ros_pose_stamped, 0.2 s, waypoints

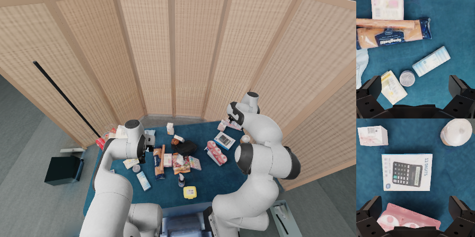R 572 -437 266, 0 0 -100, -69 -72 0, 85. L 328 248 316, -3 0 -100, -100 0 3, 85. Camera -69 52 1166, 63 -3 -77, -4 -100 0
right_pose: {position: {x: 0.5717, y: -0.4371, z: 0.2664}, orientation: {x: 0.928, y: -0.372, z: 0.000, w: 0.001}}
right_gripper: {position: 0.0850}
left_pose: {position: {x: 0.3285, y: 0.2481, z: 0.3157}, orientation: {x: 0.708, y: -0.706, z: -0.010, w: 0.008}}
left_gripper: {position: 0.0849}

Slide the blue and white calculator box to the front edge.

right_pose: {position: {x: 0.5878, y: -0.4258, z: 0.2503}, orientation: {x: 0.965, y: -0.260, z: 0.000, w: 0.001}}
